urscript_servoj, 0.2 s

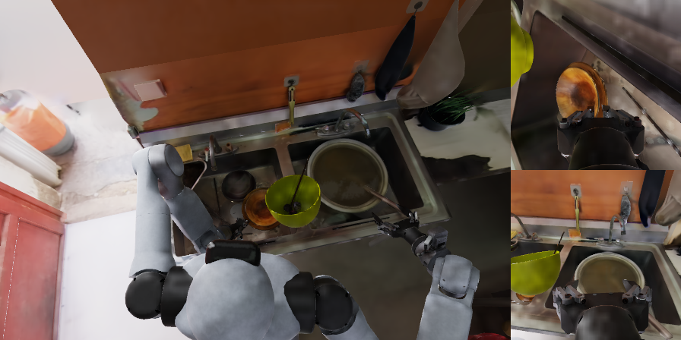R joints -131 51 109 121 50 -35 -54, 297 -462 416, 77 28 -58, 35 -94 2, 90. L joints 148 80 -50 -122 -49 35 -47, 315 9 110, 45 -41 -79, -61 51 -61, 16. Camera -19 -43 1409, 41 2 -91, 3 -100 -1
servoj([-2.2847, 0.8846, 1.9027, 2.1179, 0.8797, -0.6032, -0.9401]) # right
rq_move(0) # right
servoj([2.5897, 1.3968, -0.8689, -2.1355, -0.8541, 0.6055, -0.8171]) # left
rq_move(211) # left

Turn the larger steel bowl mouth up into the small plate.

servoj([2.5856, 1.3974, -0.8706, -2.1374, -0.8518, 0.6089, -0.8271]) # left
rq_move(209) # left
